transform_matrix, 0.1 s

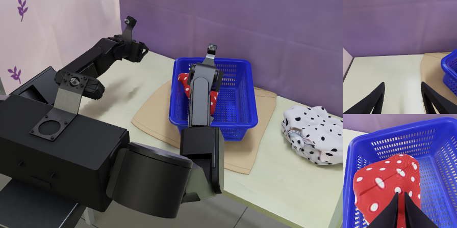R 759 -72 133, 68 20 -70, 18 -98 -10, 9. L 810 192 162, 88 -15 -46, -17 -98 0, 55. Base. Camera -348 -442 1027, 68 30 -66, 41 -91 0
right matrix: 0.708 0.177 0.683 0.759 0.054 -0.979 0.198 -0.072 0.704 -0.103 -0.703 0.133; gripper: 0.009
left matrix: 0.449 -0.173 0.877 0.810 -0.077 -0.985 -0.154 0.192 0.890 0.002 -0.456 0.162; gripper: 0.055
base: 0.000 0.000 0.000

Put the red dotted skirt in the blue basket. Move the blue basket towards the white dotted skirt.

right matrix: 0.727 0.171 0.665 0.734 0.054 -0.980 0.193 -0.076 0.685 -0.105 -0.721 0.105; gripper: 0.000
left matrix: 0.450 -0.171 0.876 0.810 -0.076 -0.985 -0.154 0.192 0.890 0.003 -0.456 0.162; gripper: 0.056
